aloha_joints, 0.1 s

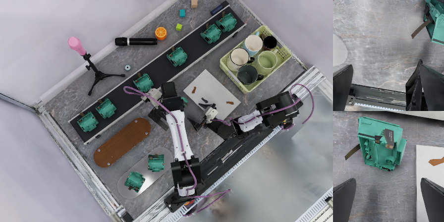R joints 72 117 40 63 59 10, 259 39 65, 97 21 -14, 22 -98 2, 83. L joints -28 104 89 -70 -10 -41, 298 155 132, 16 11 -98, 23 -97 -8, 82. Camera 138 300 1402, 15 -12 -98, -62 -78 0
[-0.487, 1.823, 1.552, -1.215, -0.179, -0.708, 0.97, 1.261, 2.047, 0.700, 1.100, 1.029, 0.177, 0.98]

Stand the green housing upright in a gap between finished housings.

[-0.388, 1.705, 1.442, -1.209, -0.126, -0.609, 0.98, 1.219, 2.135, 0.753, 1.154, 0.975, 0.153, 0.98]
